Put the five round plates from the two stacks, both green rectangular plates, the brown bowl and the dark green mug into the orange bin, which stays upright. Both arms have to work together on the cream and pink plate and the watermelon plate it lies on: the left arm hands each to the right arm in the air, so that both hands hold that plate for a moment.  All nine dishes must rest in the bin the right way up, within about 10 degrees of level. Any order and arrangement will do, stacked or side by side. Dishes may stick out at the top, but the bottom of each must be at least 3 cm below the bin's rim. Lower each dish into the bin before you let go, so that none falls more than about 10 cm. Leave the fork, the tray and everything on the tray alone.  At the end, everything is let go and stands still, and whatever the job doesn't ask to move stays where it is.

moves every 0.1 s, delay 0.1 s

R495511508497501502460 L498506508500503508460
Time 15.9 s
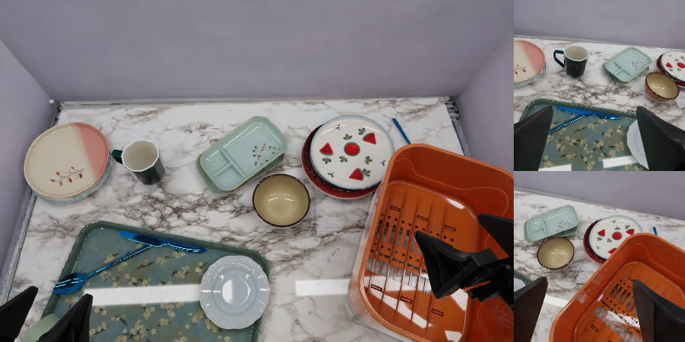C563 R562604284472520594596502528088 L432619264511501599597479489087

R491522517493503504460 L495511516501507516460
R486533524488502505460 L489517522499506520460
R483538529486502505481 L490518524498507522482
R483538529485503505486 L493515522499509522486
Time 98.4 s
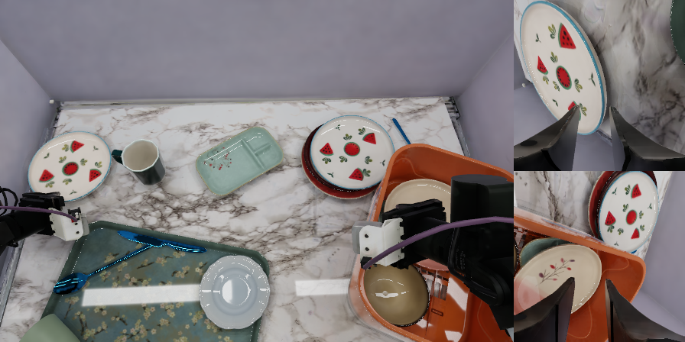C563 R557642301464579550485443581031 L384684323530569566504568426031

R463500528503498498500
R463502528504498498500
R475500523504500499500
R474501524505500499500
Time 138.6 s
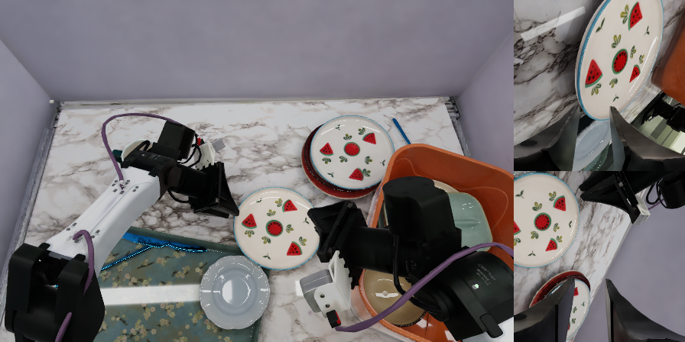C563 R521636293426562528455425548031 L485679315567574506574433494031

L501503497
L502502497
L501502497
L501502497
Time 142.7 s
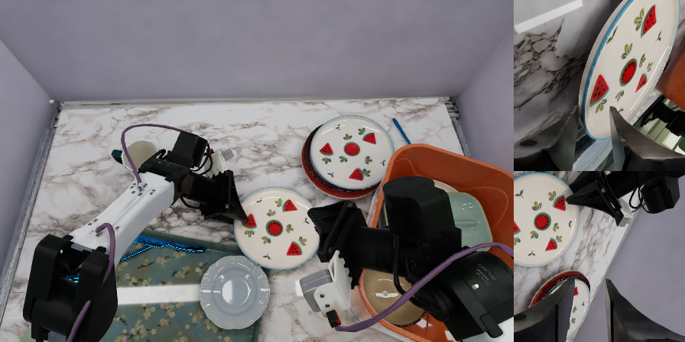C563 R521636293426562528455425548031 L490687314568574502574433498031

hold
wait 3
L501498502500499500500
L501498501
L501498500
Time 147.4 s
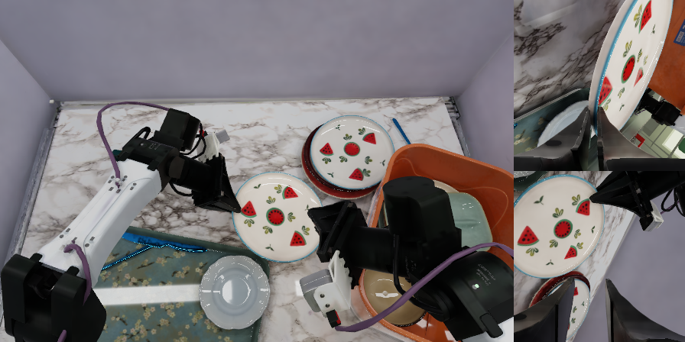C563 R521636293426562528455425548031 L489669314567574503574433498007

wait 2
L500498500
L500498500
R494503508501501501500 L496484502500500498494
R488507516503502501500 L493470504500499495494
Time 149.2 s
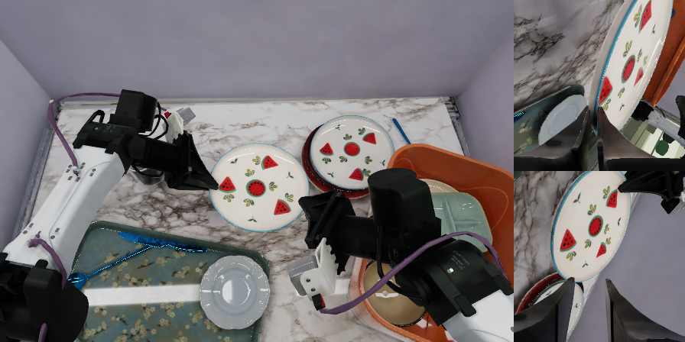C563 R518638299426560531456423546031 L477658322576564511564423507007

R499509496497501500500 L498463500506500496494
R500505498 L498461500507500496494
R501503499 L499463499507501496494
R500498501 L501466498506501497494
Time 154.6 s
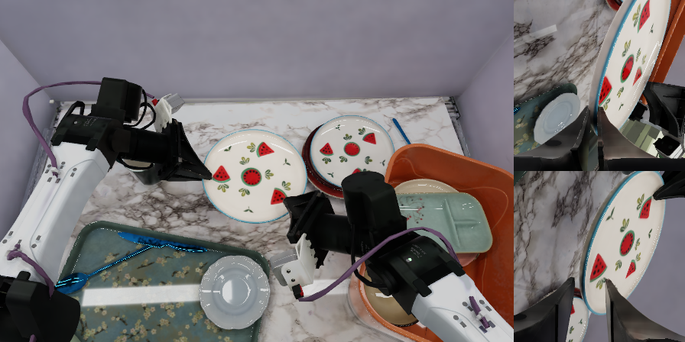C563 R512648303425559530459423548031 L475649324577561517562422503007

R500496499 L501497498
R501495500 L501497498
R501495500 L501497498
R501496500 L501497498
R501496500 L501497498
R501496500 L501498499
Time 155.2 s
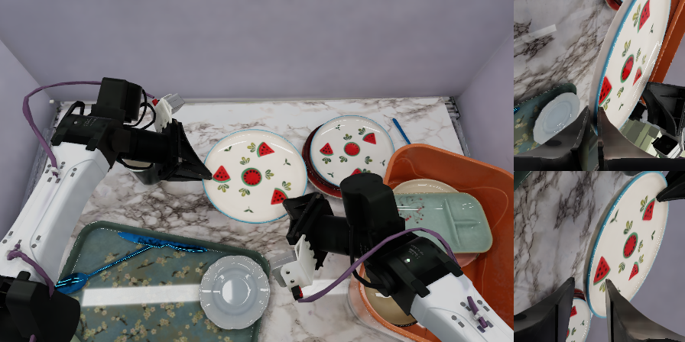C563 R512649303425559530459423548031 L476648323578561516561421503007

R501496500 L501498499
R501496500 L501498499
R500496500
R500498500
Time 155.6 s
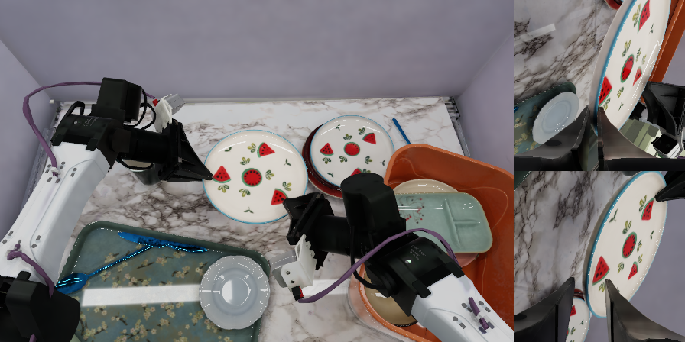C563 R512648303425558531459422548031 L476648323578561516561421503007

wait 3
R499500502500500501500
R498500503500500502500
R498502503
R498504503
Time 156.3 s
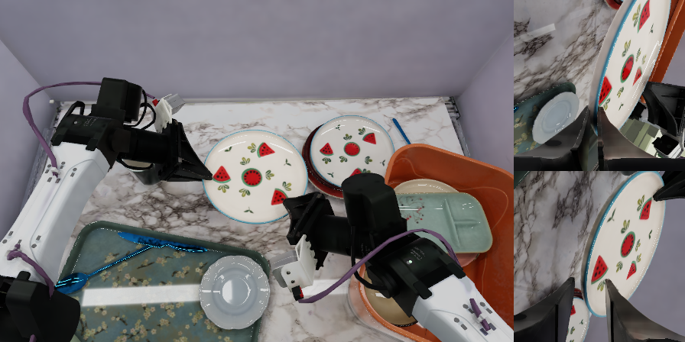C563 R512647303424558531460422548031 L476648323578561516561421503007

R498505501
R499507500
R500508499498499501494
R500508499498499501494
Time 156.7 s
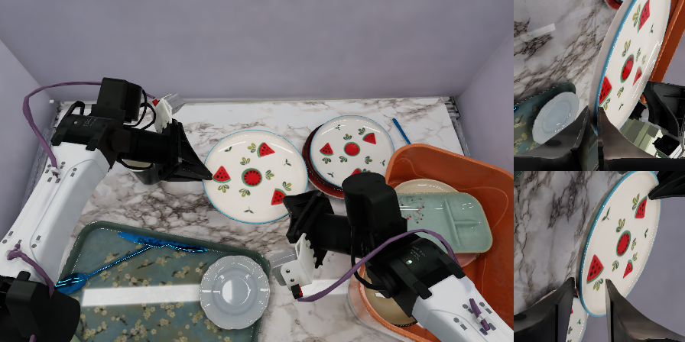C563 R512647304424557532461421547030 L476648323578561516561421503007

R500507499498499501495
R499507499
R499507499
R499505500
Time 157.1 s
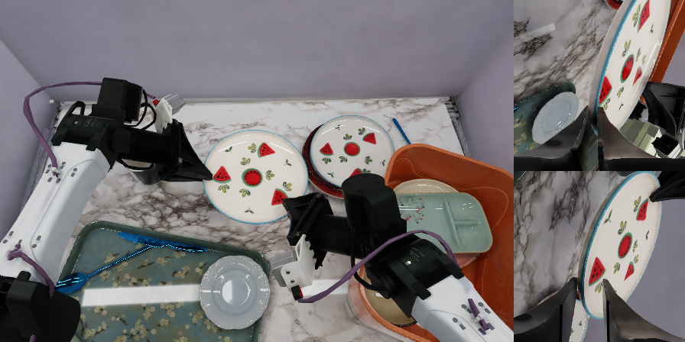C563 R511648303423556531461421547026 L476648323578561516561421503007

R499505500499500500489
R499504500499500500489
R500504500499500499492
R501503501
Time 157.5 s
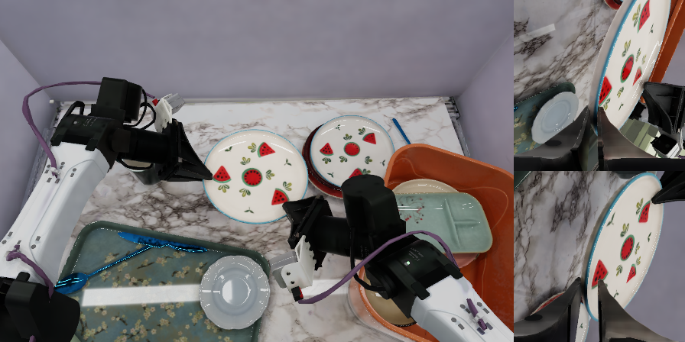C563 R511648303423556530461421548016 L476648323578561516561421503007

hold
hold
R500499500501500500492
R500499500500500500492
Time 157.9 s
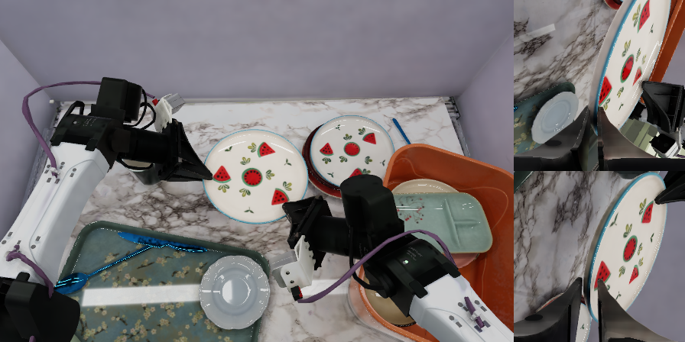C563 R511649303423557530461421548013 L476648323578561516561421503007

R500499501500500500495
R500498501
R500498501
R500498501
R500498501501500500493
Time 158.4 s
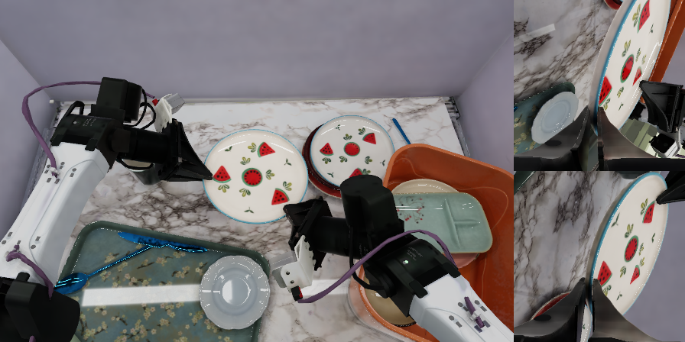C563 R511649303423557530461422548007 L476648323578561516561421503007

R499498501501500500493
R499498501501500500494
R500498501
R500498501
R500498501
hold
hold
R500498501
R500498501
R500498501
R500498501
R501498501
R500498501
R501498501
R500498501
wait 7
L500501501500500500539
L500501501500500500539
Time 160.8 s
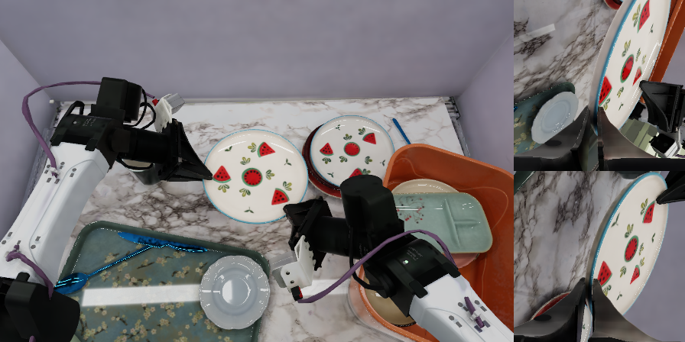C563 R511649303423557530461422548007 L476647323578560516560420503011

L499501501500500500534
R497492503503499502494 L496508504501498504500
R495489504505498503494 L495512506500498505500
R495489504505498503494 L495512505500498505500
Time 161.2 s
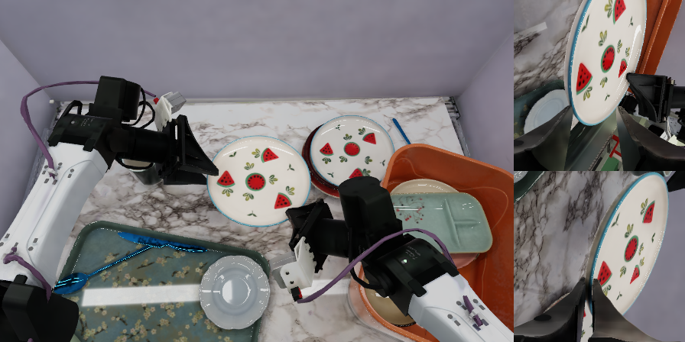C563 R513652302425560529459425552007 L477645322581557514557418501045

R495489504505498503494 L495511505500498505500
R496489504505498503494 L496511505500498505500
R496489504504498503494 L496510505500498504500
R496491503504498503494 L497509504500499503500
R496492501503498502494 L498507502
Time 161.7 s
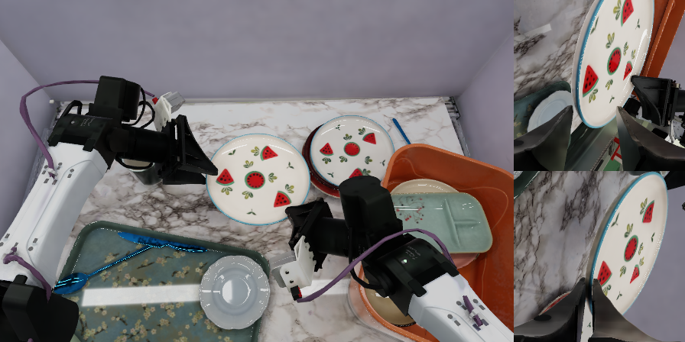C563 R512651303425559530460424551007 L476646323579559516560420502045

R497494500502498502494 L499506502
R498496499 L499505501
R499497499 L500504501
R499498499 L500505500
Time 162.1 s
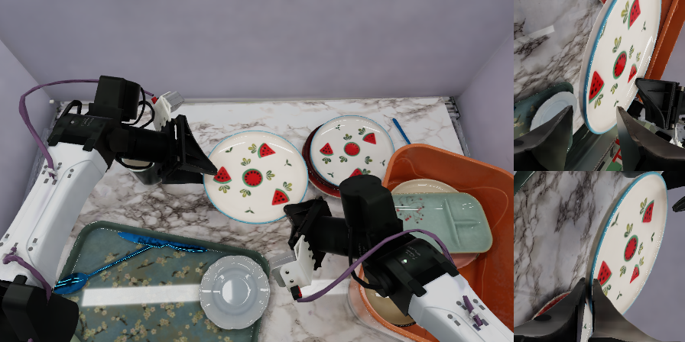C563 R511650303423557529461422549007 L476646323578560517561420501045

L500504500
L500503499
L500502499
hold
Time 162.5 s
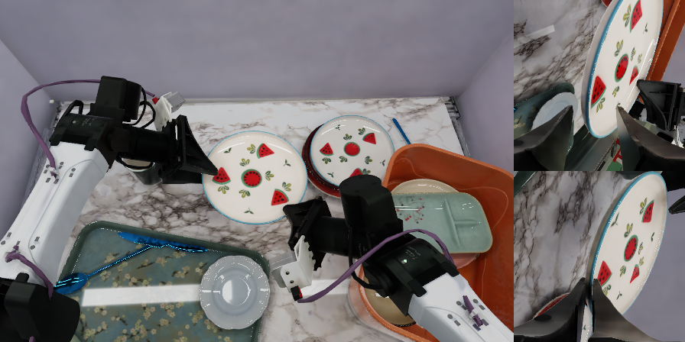C563 R511650303423557529461422549007 L476647323578560516561420501045

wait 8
R501501499 L493497496498500500500
R502503498498500499494 L487493492496501500500
R516500494496503498494 L482489492496501500500
R530497489494507497494 L480484493
R534497488494507497494 L482483495
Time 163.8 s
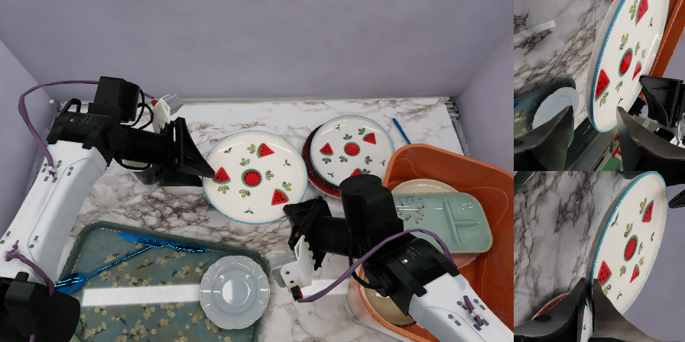C563 R513649302424558530461423550007 L473646322578561514562421503045

R541493486493510497494 L484484495
R543495484492511496494 L486486495500501499500
R545500482490513495494 L486486496
R548501480488515495494 L479486500503499503485
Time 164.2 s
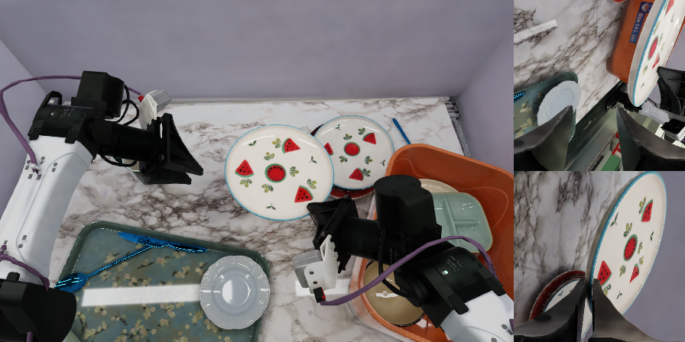C563 R524642300427558537466423553007 L469644322577562514562422503045

R549500480488517495494 L472484504506498506485
R548500481488518495494 L468484506509497509489
R549498482488519495494 L464489509510495512500
R549497483488519495494 L462495510510493515500
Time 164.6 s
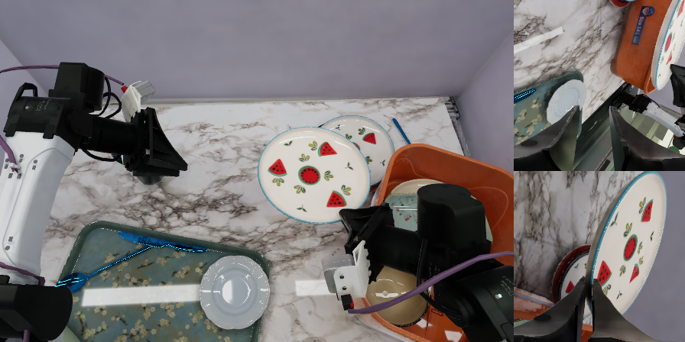C563 R537637296434561544472426561007 L461639324574564520566424499031

R547497483489519495494 L463496511511492516500
R548499482489519495494 L463494512512491518500
R549500481489519495494 L463490513514491519500
R546503481488518496494 L466487512514491518500
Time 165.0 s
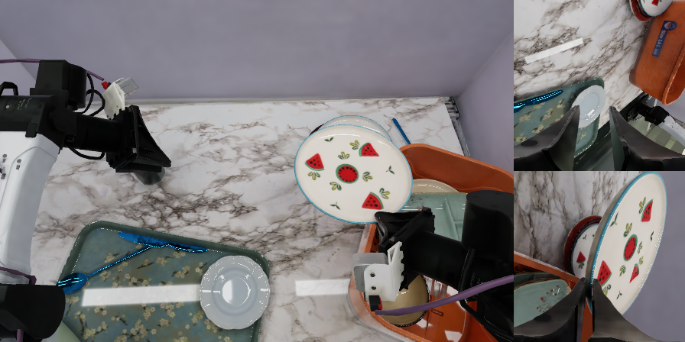C563 R550631293442563552481428567007 L452643327563572528575434500031

R548505483489519496494 L466487511514490518500
R549507483489519496494 L465489512513489519500
R546508484490517496494 L466490512512489518500
R549512486491518496494 L466491514512489519500
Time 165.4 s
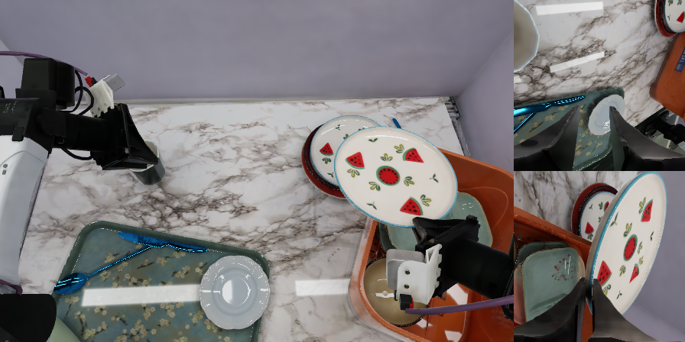C563 R564628290453566559492431571007 L445644330550578538584446501031

R549516488492517496494 L466494514511489519500
R548519490493516496494 L467494513510488519500
R544531491493516496494 L467494513509488520500
R539542492492516497494 L467494514509487521500
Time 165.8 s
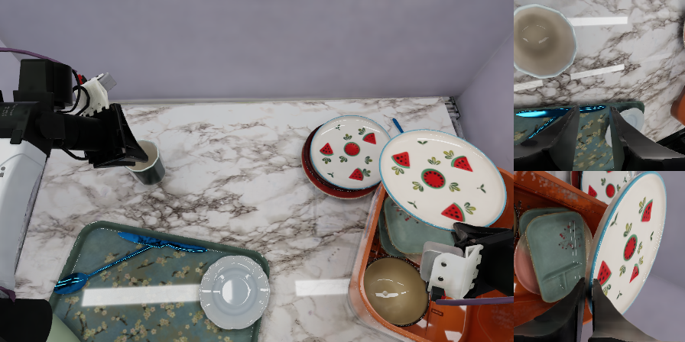C563 R578627289465566566503430572007 L438648333534583543591459506031

R532549492491514498494 L470493513508488519500
R526553494491513498494 L469499514506487521500
R521551497492513499494 L468502516505486523500
R514548497493511499494 L471508519504486523500
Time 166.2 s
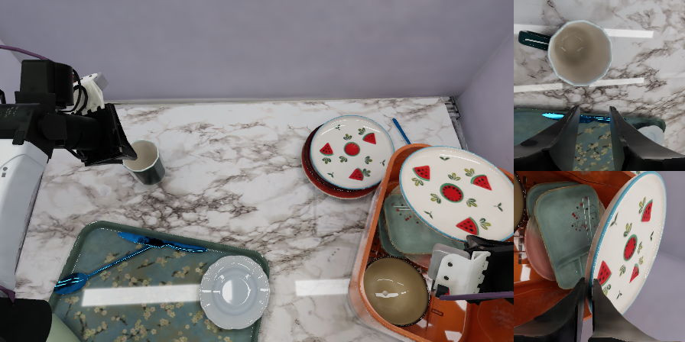C563 R584638286472570566509434574007 L431650335516586548596475514031

R510542496493510500494 L476513521502488522500
R508534496494508499494 L482512520502490517500
R507526496494506499494 L486509519503491514500
R505521496495505499494 L488503515503492511500
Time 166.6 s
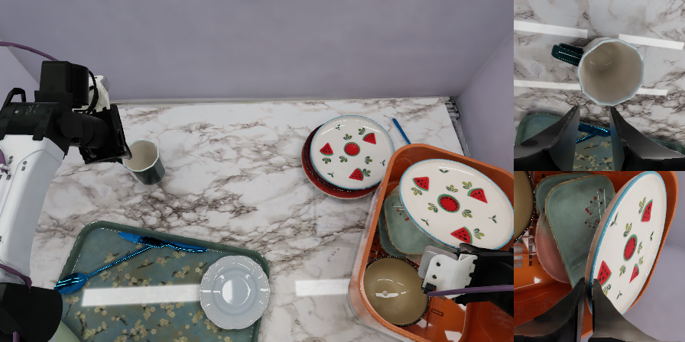C563 R586645286476572565513436575007 L426658339499589545597491520031

R504519495494504500494 L490497516505493510500
R503520494494504500494 L492496516505494508500
R503521493493504500494 L495497512504494507500
R503521493493504500494 L497497510504495506500
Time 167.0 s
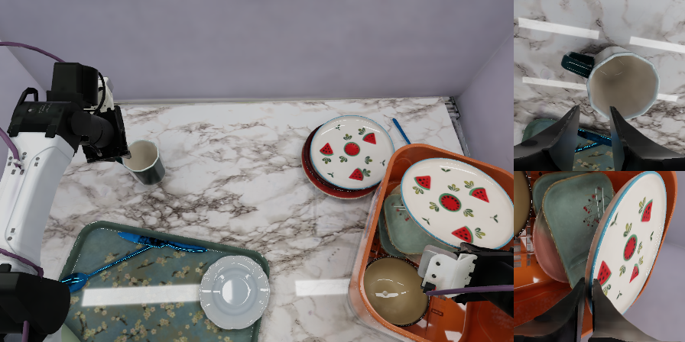C563 R586645286476571566513435575007 L424660342493589545597496523031

R503521493493504500494 L498498509504495505500
R503521494493504500494 L499498509504496505500
R503521494493503500494 L499498509504496504500
R503519494493503500494 L498498508504496504500
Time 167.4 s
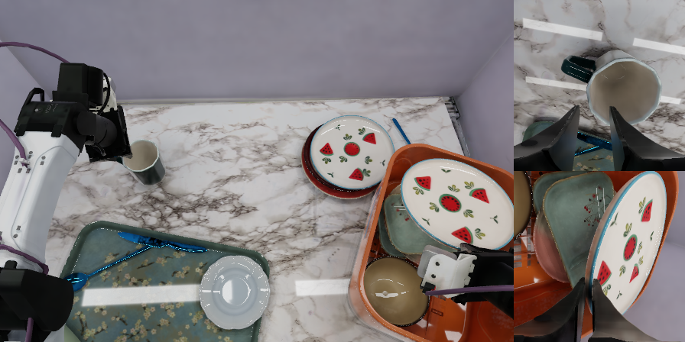C563 R586646285477572565514436576007 L425661343491589546597498523031

R502514496495502500494 L498497507503496503500
R501508498496501500494 L497496506503496503500
R500506499 L498496505503496503500
R500504499 L498494505503496503500
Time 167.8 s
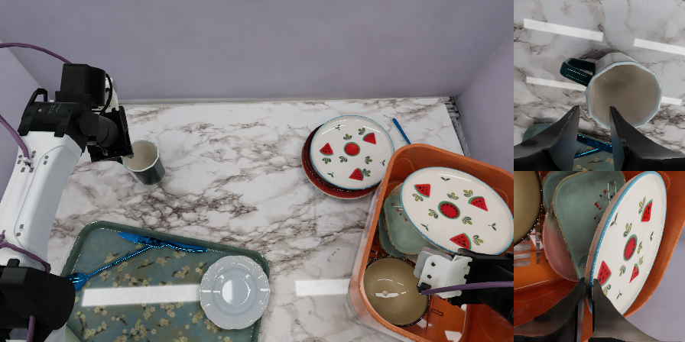C563 R587649285478574563515438577007 L424662343490589545597499524031

R500502499 L498493505504497503500
L499494504503498502500
L499494504503499501500
L499495502
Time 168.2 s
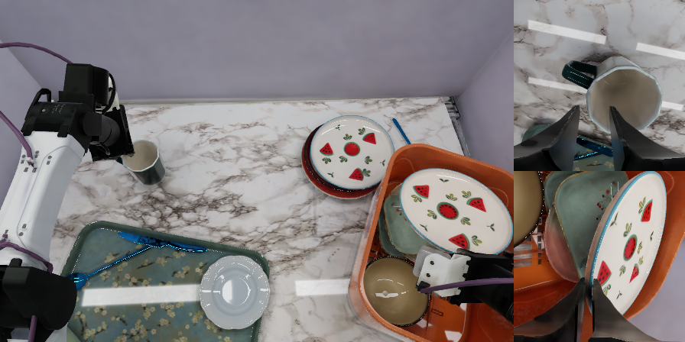C563 R587650285478575563515439578007 L424662344487587547596501526031

L499496501
L500496500
L500496500
R500498501 L500497499
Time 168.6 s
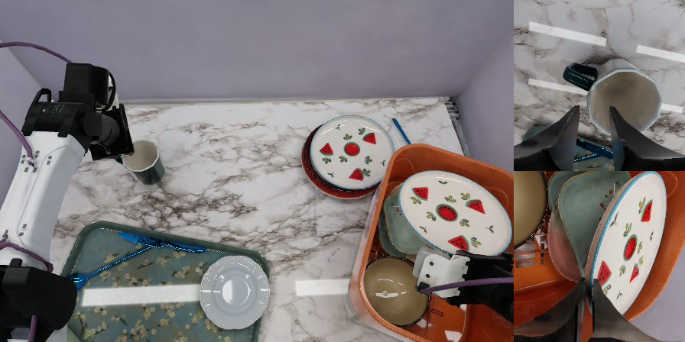C563 R587650284478576562515440579007 L424661344486587547596501527031

R500497501 L500497499
R499497501 L500497499
R500497501 L500497499
R500497501 L500497499
R500497501 L500497499
R499497501 L500497499
R499497501 L500497499
R500498501 L500497499
R500498501 L500497499
R499498501 L500497499
R499498501 L500498499
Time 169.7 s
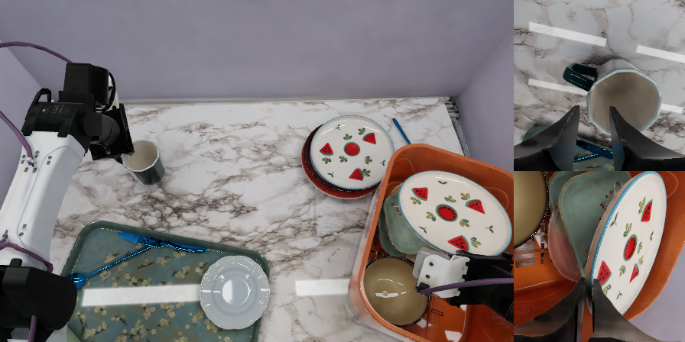C563 R587650284478576562515440579007 L424661344486587548596501527031

R499498501
hold
hold
L500502499
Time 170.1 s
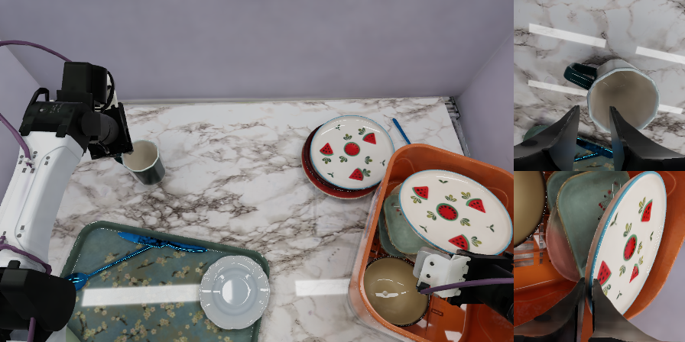C563 R587650284478575562515440578007 L424660344486587548596500527031

L500502499
R501505503502499500494 L500502499
R501509505504498500494 L500502499
R502516505504497500494 L500502499
R503523504504497500494 L499502499
R504526501 L499502499
R504525501 L500502499
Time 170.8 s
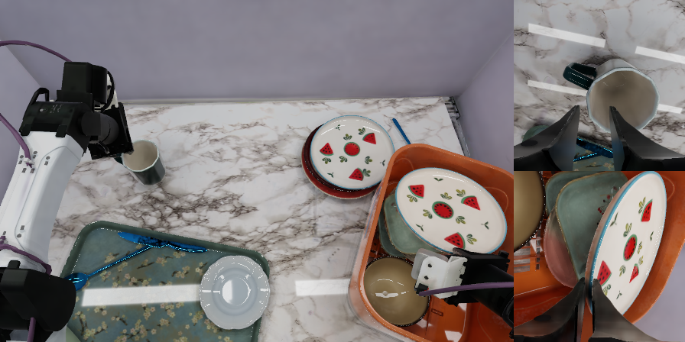C563 R587654285476574563513438578007 L424660344487587548596500527031

R502523499502499499508 L500502499
R501524498503499499500
R500527494
R499533487499500500500
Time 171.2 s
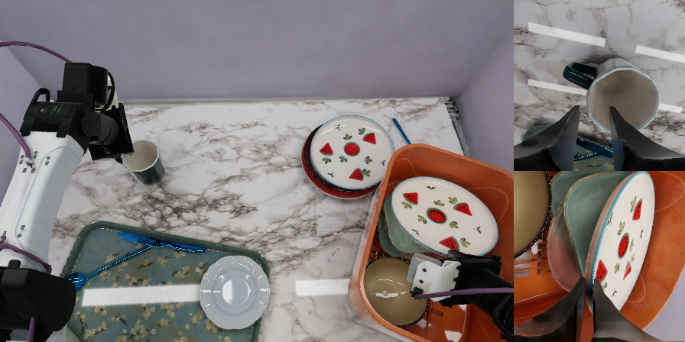C563 R587658286476571566511435575009 L424661344487587548596500527031

R498532485496501502500
R498529485493501503500
R497528484491502503514
R497528483490502504514
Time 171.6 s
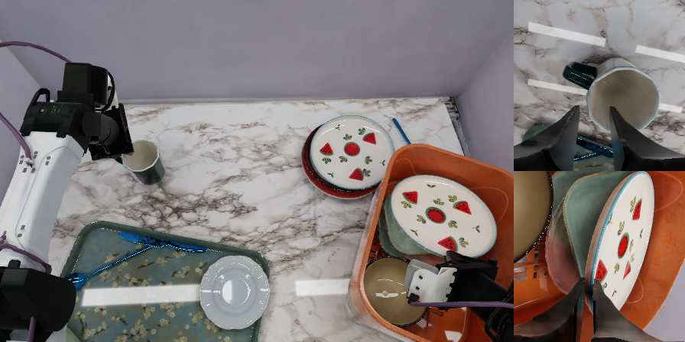C563 R588659286476569568510432572010 L424661344487587548596500527031

R496525479489502504511
R495524475488502504500
R494521472487502504500
R494520470486502505500
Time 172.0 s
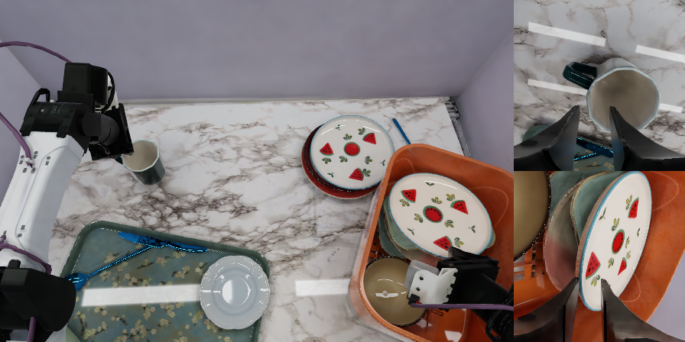C563 R587657286477567570508429570022 L424661344487587548596500527031

R495519465484504506500
R496518461483506506500
R492509475483509507500
R487502490482511507500
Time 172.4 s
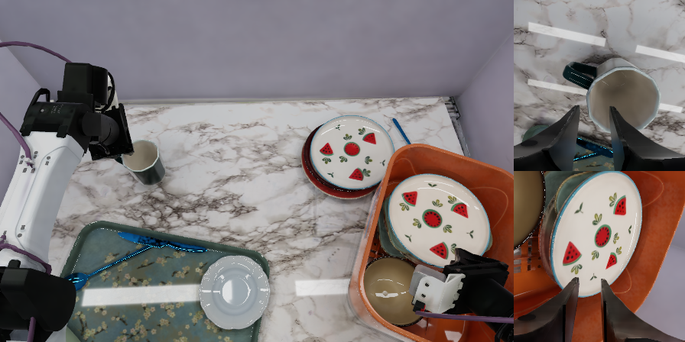C563 R587651283478565572508427568022 L424661344487587548596500527031

R481499508479516508500
R476504517474521509500
R479516516472525509510
R485523511472527507510
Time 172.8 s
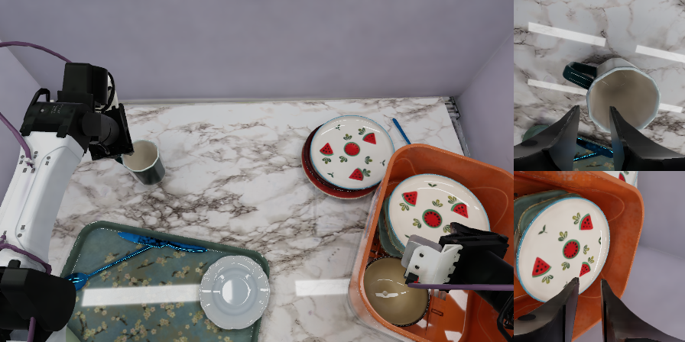C563 R576637296476566571515430570024 L424661344487587548596500527031

R490526506473528505508
R498527493477523502500
R496528496478523501500
R494533498478523500500
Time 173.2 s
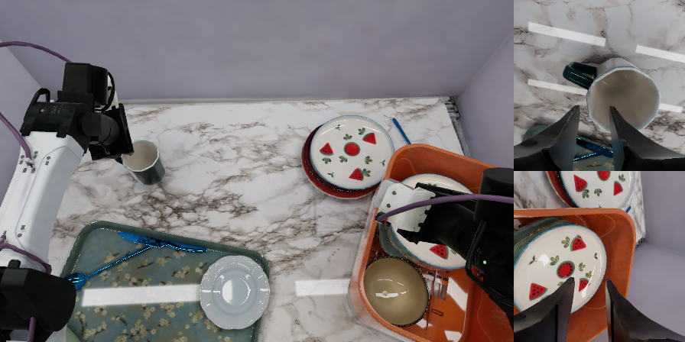C563 R570635304482570569529437572032 L424661344487587548596500527031

R487530507478523500500
R492532502480520499500
R495535500481521499500
R495536500482523498500
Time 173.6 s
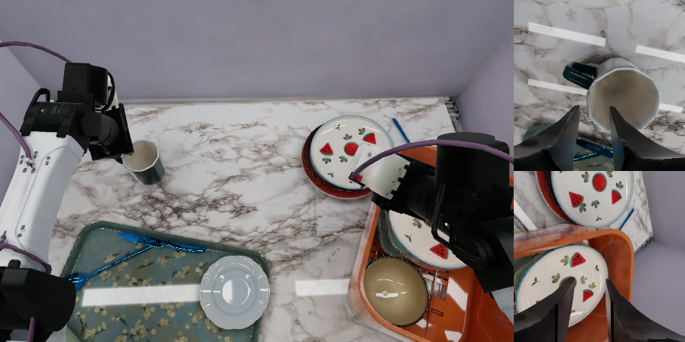C563 R563634313487573567540442571032 L424661344487587548596500527031

R488535508483524498500
R484540512484524498500
R486545510485525497500
R489546508486526497500
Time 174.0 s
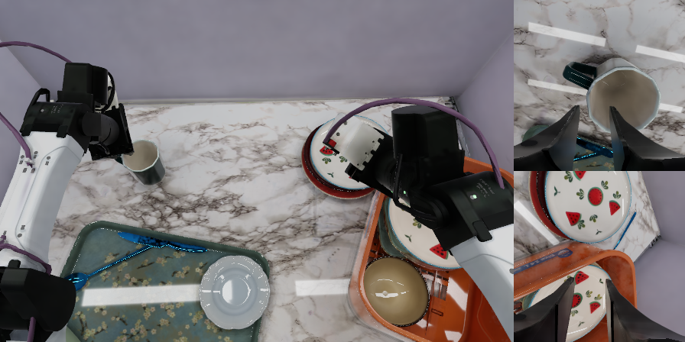C563 R553636323492575566551446567032 L424661344487587548596500527031

R497541500487523496500
R498542501489522496500
R498545501491522495500
R493548507492523495500
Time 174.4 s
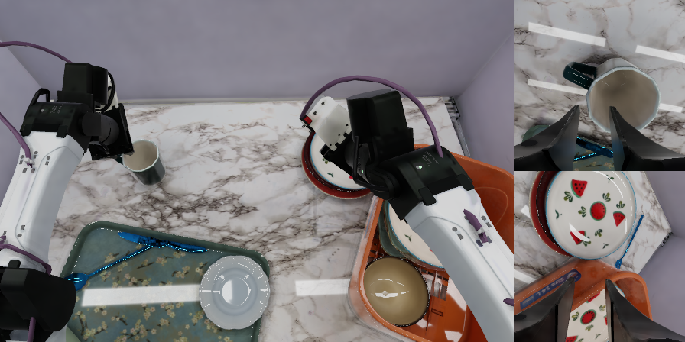C563 R547641331499575566562448559032 L424661344487587548596500527031

R496546502492520495500
R496547504494520495500
R498547505496520495500
R494546511498521496500
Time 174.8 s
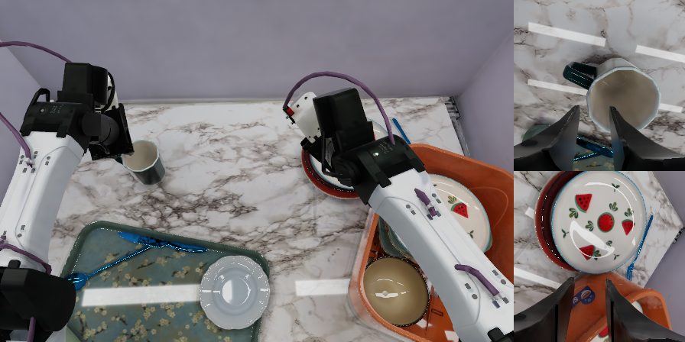C563 R541649337506575566569449551032 L424661344487587548596500527031

R497543506497518495500
R498549503496517495500
R500550502497516495500
R498550506498517495500
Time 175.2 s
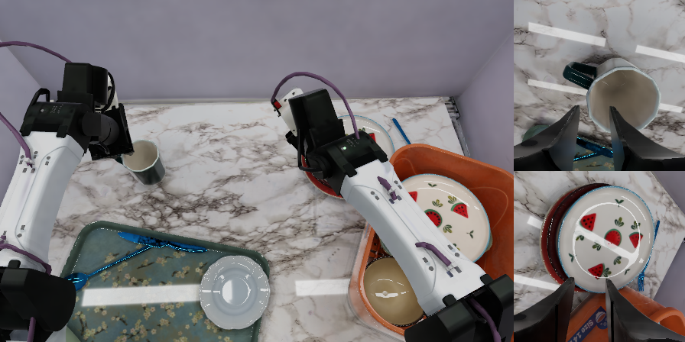C563 R535656343510572568575449543032 L424661344487587548596500527031

R501544501497514494500
R503544498496513494500
R506542494495511493500
R507539495496511493500
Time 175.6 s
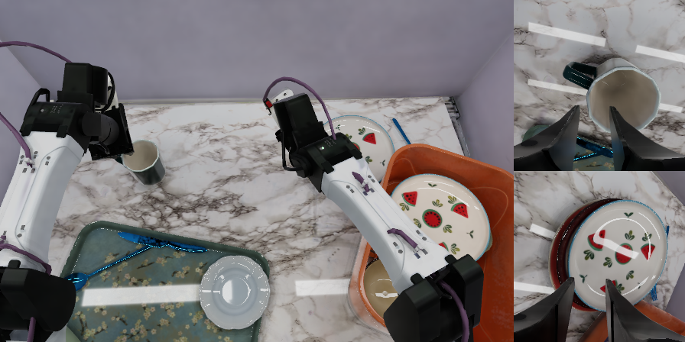C563 R531664348513570570578449537032 L424661344487587548596500527031

R509536492495510493500
R510537489494509493500
R511535488493509493500
R511535488493508492500
